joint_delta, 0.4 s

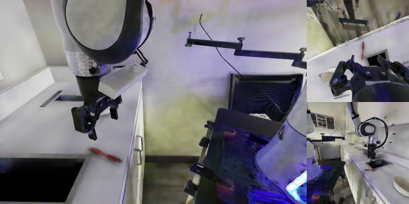R joints 14 11 3 -139 0 150 12, 473 145 127, -1 1 -100, -6 100 1, 88. Camera 213 370 412, 37 -76 -53, -90 -44 0

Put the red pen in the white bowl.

R522599493560475539542500
